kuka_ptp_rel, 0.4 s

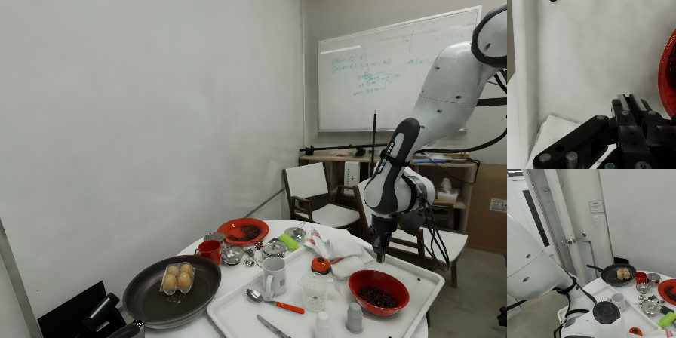R joints -24 49 -5 -117 21 165 -34, 478 -281 84, 2 2 -100, 21 98 2, 8. Camera 422 545 606, 53 -81 -24, -84 -54 -6

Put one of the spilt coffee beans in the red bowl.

PTP_REL {A1 5.42, A2 -0.99, A3 0.88, A4 -3.85, A5 1.19, A6 3.00, A7 4.43}
GRIP(0.0)
